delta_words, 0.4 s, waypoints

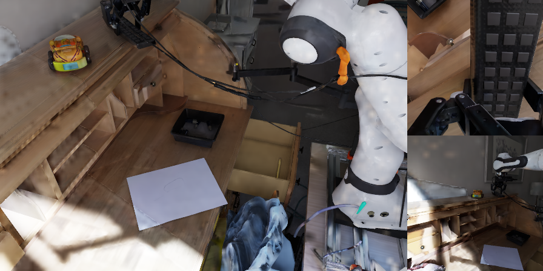R -222 364 903, -16 97 20, -79 0 -62, 60. Camera 803, 0 65 76, 100 0 0

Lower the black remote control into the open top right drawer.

R right 3 down 2 near 1 tipright 1 close 40
